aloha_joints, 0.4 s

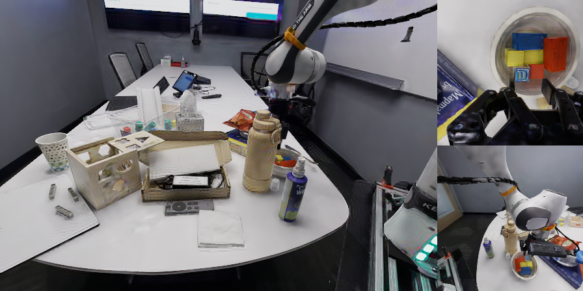R joints -18 10 -4 -140 8 144 -72, 420 -158 100, -10 12 -99, -67 73 15, 41. Camera 195 554 443, 50 -74 -45, -82 -57 5
[-0.313, 0.175, -0.065, -2.451, 0.148, 2.508, -1.254, 0.48]

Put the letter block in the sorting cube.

[-0.322, 0.314, -0.052, -2.382, 0.179, 2.530, -1.276, 0.48]
